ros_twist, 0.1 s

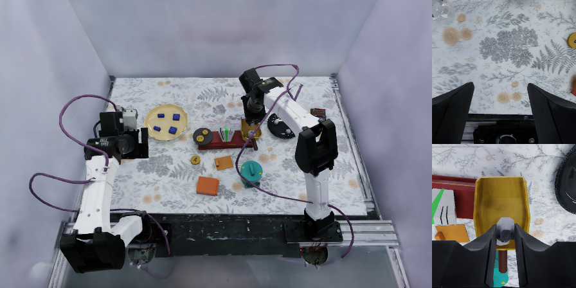R 410 -108 128, 35 4 -94, 13 -99 1, 20. L 244 318 193, 57 0 -82, 0 -100 0, 68. Camera -174 26 968, 50 1 -87, -1 -100 -2

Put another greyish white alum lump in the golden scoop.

right_twist: {linear: {x: 0.000, y: 0.000, z: 0.000}, angular: {x: 0.00, y: 0.00, z: 0.00}}
right_gripper: {position: 0.000}
left_twist: {linear: {x: 0.000, y: 0.000, z: 0.000}, angular: {x: 0.00, y: 0.00, z: 0.00}}
left_gripper: {position: 0.069}
